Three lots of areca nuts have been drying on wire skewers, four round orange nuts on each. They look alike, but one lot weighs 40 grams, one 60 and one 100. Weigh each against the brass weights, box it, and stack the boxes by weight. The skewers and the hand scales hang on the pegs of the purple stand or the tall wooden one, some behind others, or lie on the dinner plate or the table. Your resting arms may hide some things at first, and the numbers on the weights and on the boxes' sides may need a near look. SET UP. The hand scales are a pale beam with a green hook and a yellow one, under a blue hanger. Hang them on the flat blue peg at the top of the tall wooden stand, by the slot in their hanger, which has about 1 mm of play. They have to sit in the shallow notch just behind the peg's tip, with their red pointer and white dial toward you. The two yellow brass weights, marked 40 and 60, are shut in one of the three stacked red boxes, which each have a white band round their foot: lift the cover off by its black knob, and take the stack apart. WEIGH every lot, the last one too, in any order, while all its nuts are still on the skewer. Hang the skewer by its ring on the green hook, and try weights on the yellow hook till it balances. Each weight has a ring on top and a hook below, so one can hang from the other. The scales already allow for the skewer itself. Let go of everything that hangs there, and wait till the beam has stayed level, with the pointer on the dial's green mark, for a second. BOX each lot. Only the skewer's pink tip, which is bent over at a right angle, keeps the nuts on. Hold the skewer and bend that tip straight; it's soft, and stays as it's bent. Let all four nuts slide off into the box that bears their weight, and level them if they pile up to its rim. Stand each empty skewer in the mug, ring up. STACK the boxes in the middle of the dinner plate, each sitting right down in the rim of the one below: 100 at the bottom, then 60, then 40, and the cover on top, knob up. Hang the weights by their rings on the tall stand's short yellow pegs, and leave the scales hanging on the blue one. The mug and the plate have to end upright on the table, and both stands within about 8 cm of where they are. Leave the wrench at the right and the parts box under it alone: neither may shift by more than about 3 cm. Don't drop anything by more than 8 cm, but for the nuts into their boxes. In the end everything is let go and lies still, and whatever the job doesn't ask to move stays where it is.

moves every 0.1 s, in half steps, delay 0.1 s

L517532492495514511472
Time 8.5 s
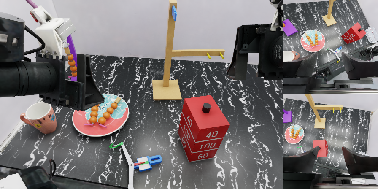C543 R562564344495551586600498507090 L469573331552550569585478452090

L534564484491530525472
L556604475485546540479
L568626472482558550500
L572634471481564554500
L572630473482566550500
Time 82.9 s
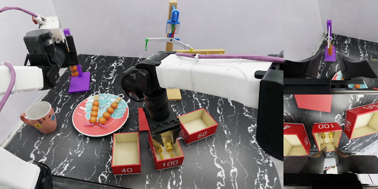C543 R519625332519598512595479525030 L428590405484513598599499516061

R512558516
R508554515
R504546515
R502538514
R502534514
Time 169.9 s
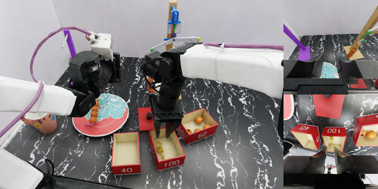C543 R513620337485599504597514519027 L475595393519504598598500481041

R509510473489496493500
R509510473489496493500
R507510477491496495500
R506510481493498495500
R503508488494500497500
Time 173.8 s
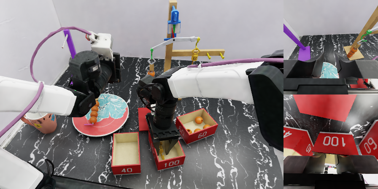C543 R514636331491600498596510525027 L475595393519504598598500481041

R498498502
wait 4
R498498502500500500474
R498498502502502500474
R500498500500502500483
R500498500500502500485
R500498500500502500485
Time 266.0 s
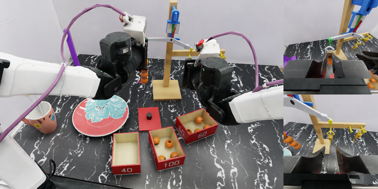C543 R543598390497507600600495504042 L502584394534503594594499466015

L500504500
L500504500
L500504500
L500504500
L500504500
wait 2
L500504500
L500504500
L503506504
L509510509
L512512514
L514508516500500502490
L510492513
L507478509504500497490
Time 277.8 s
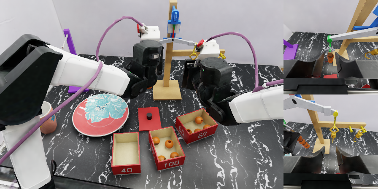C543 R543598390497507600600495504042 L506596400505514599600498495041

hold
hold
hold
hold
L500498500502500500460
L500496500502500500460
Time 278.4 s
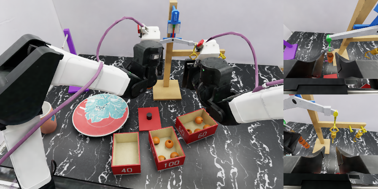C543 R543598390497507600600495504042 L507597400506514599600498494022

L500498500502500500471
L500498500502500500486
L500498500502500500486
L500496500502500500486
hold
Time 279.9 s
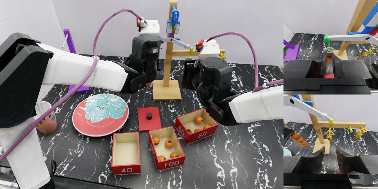C543 R543598390497507600600495504042 L506592400506514599600499494015

L498452469
L495452455
L497456441
L494468449
L489486462
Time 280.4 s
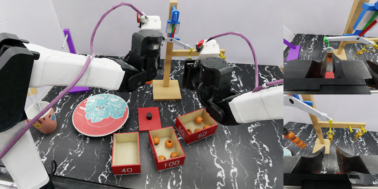C543 R543598390497507600600495504042 L507585394508512599600498492015

L485502478
L484510484496496503490
L486508486
L485504488
L491496493
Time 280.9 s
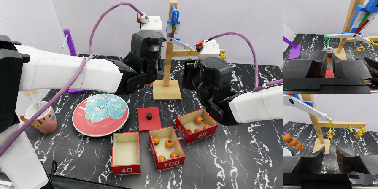C543 R543598390497507600600495504042 L506586392507513599600500493015

L495494495
hold
hold
L504504500
L504502500
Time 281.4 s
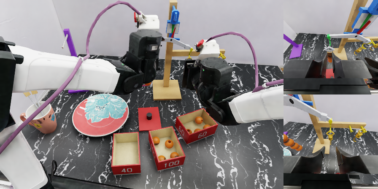C543 R543598390497507600600495504042 L505585391506513599600499494015

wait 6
R489496489504504517500 L495506495500498484490
R480494479506508533500 L485510490500496466490
R470488466509514556500 L476514479501494444490
R461478459515518572500 L473502474503494426490
R459466457520522585500 L477486473507494412490
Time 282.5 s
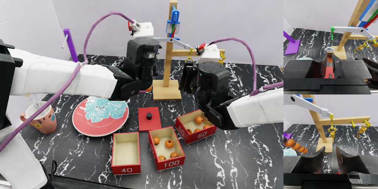C543 R537600385499507600599515500042 L502591387505515599598480498015

R465456457523526591500 L479480477508492406490
R469454458523528593500 L478482479508492404490
R471454458523530595500 L478488479506492404490
R473458456521530595500 L478490479506494404490
R473464456521530595500 L478488479506494402490
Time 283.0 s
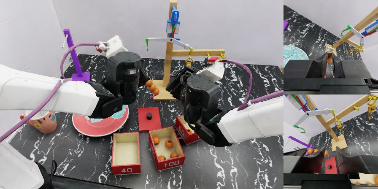C543 R527594376510498600578562493042 L498593381505512599577436504015

R475474457519530595500 L479486477508494402490
R477482455517530593500 L479484477508492402490
R477484457515530591500 L481484475508494402490
R479478457515530591500 L481482473508494402490
R484476468515526576500 L479482473508494402490
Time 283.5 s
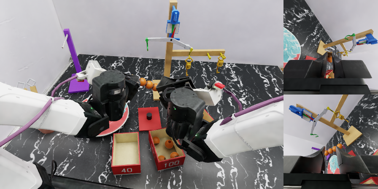C543 R520593368522499598542591492042 L494595376505510599541409507015

R489474478512524564500 L479480473508494404490
R499484492507518541500 L482476480508494416490
R504492499503514523500 L486474482509494429490
R504498500501510510500 L491472491508494451490
R502498502500506504500 L492478497506496468490
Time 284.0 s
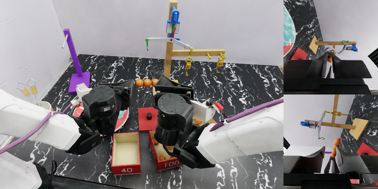C543 R519589365531500595514599495042 L491594371505506600498400506015

L494484501504498482490
R496498501 L496490501503498490490
L496494501503498494490
L498494500
L496496501
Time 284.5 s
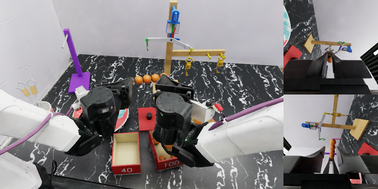C543 R519589365532500595513599495042 L491592371504504600492400505015

hold
hold
hold
L500504500
L500504500
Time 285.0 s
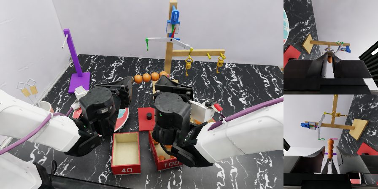C543 R519589365532501595514599494042 L490592371504504600491400504015

L500504500
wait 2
L502504500
R498500516500500502495
R494502534500500504495
R490504545
R490508549500500504500
R496510546
R499508540
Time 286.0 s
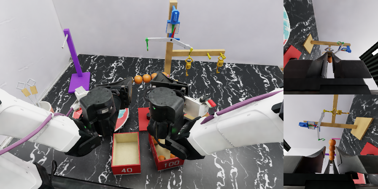C543 R516590371534501594512599495038 L491592371504504600492400504015

R500504536
R502502536
R514502530
R528502522
R539502513
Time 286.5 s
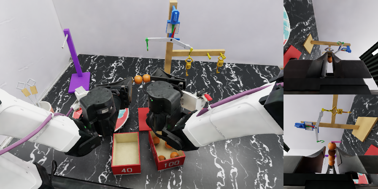C543 R517590377534501594511599495038 L491592371504504600492400504015

R543502507
R548500502
R550490500
R544484501
R540484501
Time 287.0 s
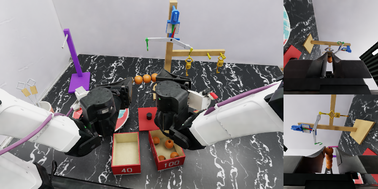C543 R521592377531503595513599493038 L491592371504504600492400504015

R532484502503502504500
R528486499503502504500
R528486499503502504500
R530486500503504504500
R526486499503504504500
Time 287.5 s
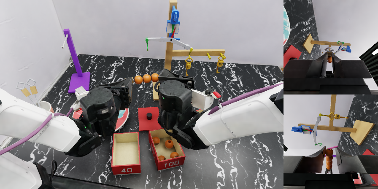C543 R523592377530503595513599493038 L491592371504504600492400504015

R518486500503504504500
R506492499
R502496498
hold
hold
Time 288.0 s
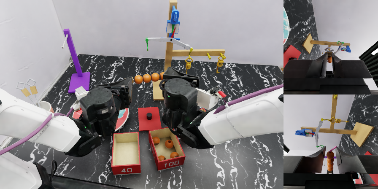C543 R525590378532502595511599494038 L491592371504504600491400504015

R504498500500500500469
R510498501500500500469
R510496501500500500478
R508502501
R504504500
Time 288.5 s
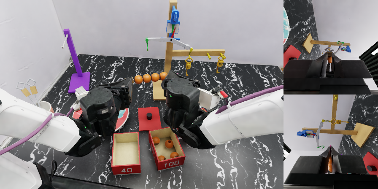C543 R526589377532502595510599495005 L491592371505504600491400504015

R504504502
R504504502
R504504502
R504504502
R504504502
R504504502
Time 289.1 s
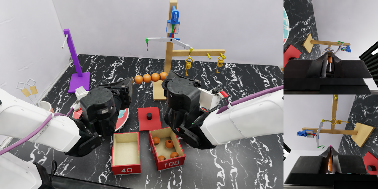C543 R526589378531502595510599495005 L491592371505504600491400504015

R504504500
R504504500
R504504500
R504502500
hold
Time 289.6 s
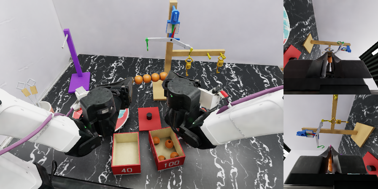C543 R526590378531502595511599494005 L491592371504504600491400504015

hold
hold
R502500500500502500538
R502500500500502500538
R498500500500500500528
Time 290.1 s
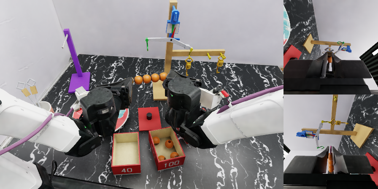C543 R529590379534502594511599494041 L491593371504504600492400505015

R483502494 L500496500
R479500493500492500500 L502496500
R481502494500494500500 L502496500
R484502496 L500496500
R487500478 L500496500
R492500463 L500496500
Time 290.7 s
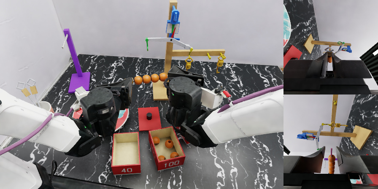C543 R528590377533502594511599494042 L491593371504504600493400505015

R514498437500496500500 L500496500
R534492422 L500496500
R550490442498498482500 L500496500
R552488472494496463500 L500496500
R539498511489492440500 L486504500490516503490
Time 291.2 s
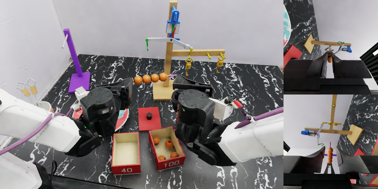C543 R532589365530502596518598492042 L491593371504504600493400505015

R528510536485486428500 L472514499481532508490
R520518549482482419500 L461528493468552516490
R512518552480478415500 L468556482455570525490
R504516553480476413500 L486596468442586533490
R499512556480474413500 L499616460433596538490
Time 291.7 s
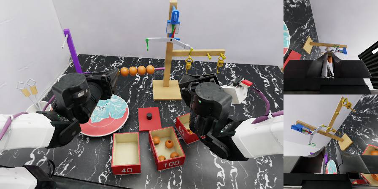C543 R539592372522501597562577485042 L476592375522518596501402518015

R499508558480474413500 L508602453433602534490
R501514559479474411500 L509576445438606529490
R503522559477476410500 L505566440441606525490
R505528559477476410500 L500564434441606521490
R507528559477476412500 L493560427443602521490
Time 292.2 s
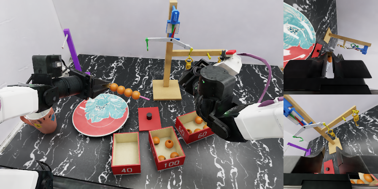C543 R541592381512504599590541487042 L469602375551551569531414541015

R507526557479476413500 L487556422445598521490
R506520549481480427500 L496536419469578524490
R503518543485482440500 L506516418491560525490
R502514531491488461500 L514498421509540523490
R501510522495492477500 L515484441523526525490
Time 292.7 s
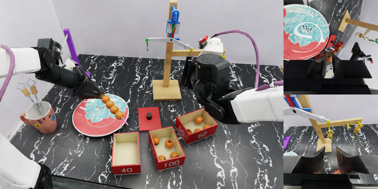C543 R542596387504513599600499496042 L465607368560570540562428532015

R502504518497496490500 L516486456529516526490
R500498520 L513502461527508524490
R500494520 L510510469520504521490
R500492520 L507510477516502518490
R500492518 L506502483514502516490
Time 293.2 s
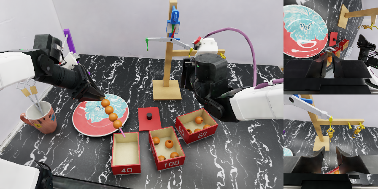C543 R542597388503514599600495498042 L467604363553569549572432517015

R501496510 L506500483514502514490
R499496506 L509500479512502514490
R498494504 L509500479512502514490
R498494502 L509500479510502513490
R498496502 L506500481511502511490
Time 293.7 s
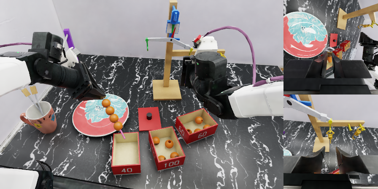C543 R542597389503514599600495498042 L469600361548566558577437508015

L506502481511500511490
L506504481512500514490
L514496471518500518490
L519488464524500521490
L521484458529500524490
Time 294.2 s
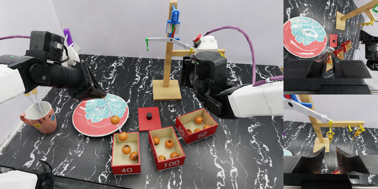C543 R542597389503513599600495498042 L472596357544561566582443497015

L517482460531496524490
L512488467531492526490
L507492473529490526490
L500498482519488523490
L493500491514486518490
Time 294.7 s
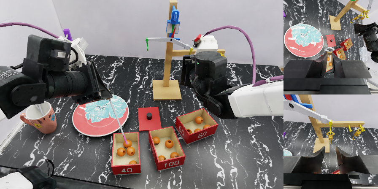C543 R542596389503513599600495498042 L477590349542551576587454483015

L491502495508486515490
L493500493504488513490
L497484492503490508490
L497468492503492508490
L495468495501492504490
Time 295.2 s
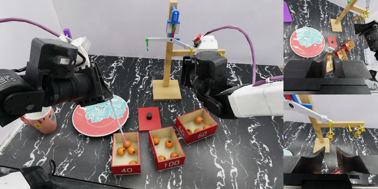C543 R542596389503513599600495498042 L477587348536548580590461483015

L494482497500494504490
L492506497495494505490
L493514495493496505490
L496512498493496505490
L496510498496496503490
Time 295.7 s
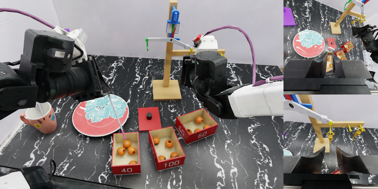C543 R542596389503513599600495498042 L476584348534547582591461484015

L498508498496496503490
hold
hold
hold
hold
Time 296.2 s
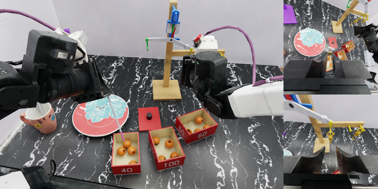C543 R542596389503513599600495498042 L476585348532549581592462487015

hold
hold
L498470502
L496444503
L460430515507498507490
L425440523510496513490
